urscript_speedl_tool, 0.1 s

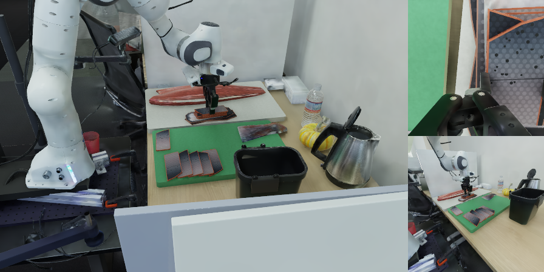R 27 681 1168, 0 100 0, -27 0 96, 51. Camera 741, 0 57 82, 100 0 0

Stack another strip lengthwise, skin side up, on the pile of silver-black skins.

speedl(in_tool([0.000, 0.000, 0.000, 0.00, 0.00, 0.00]), a=5)
rq_move(63)
